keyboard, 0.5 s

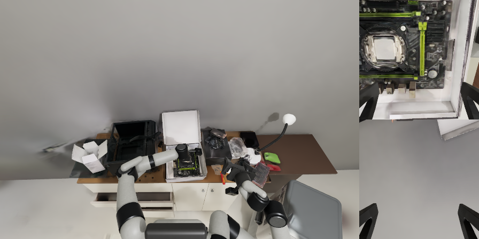R 228 691 351, 0 37 93, -94 -31 12, 89. L 8 981 517, 10 100 0, 5 -1 -100, 89. Camera 1127, -2 75 66, 100 3 0

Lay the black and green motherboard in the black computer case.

R> x1 L> a3 f34 s3 x56
